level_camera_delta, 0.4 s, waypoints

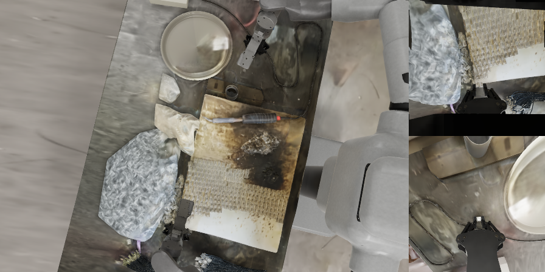R 177 1327 412, -8 98 -16, -89 0 45, 13. L -84 1277 -206, 6 98 17, 95 0 -31, 22. Camera 1312, 0 100 8, 100 0 0

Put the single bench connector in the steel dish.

R501479499500500500493 L500500500500500500494
